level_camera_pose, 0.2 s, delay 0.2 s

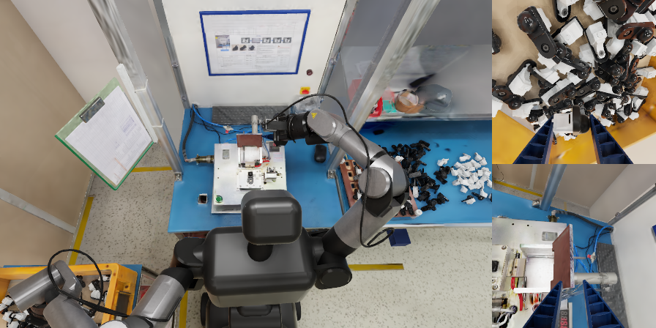R 75 862 640, -65 68 34, -2 -47 88, 24. L -621 990 17, -36 91 -22, -20 -30 -93, 38. Camera 1213, 0 87 50, 100 0 0
R519715410435568534498453588024 L345748254464591478480470407038

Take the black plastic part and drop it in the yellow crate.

R519715410435568534498453588025 L345749251464591477483470406000
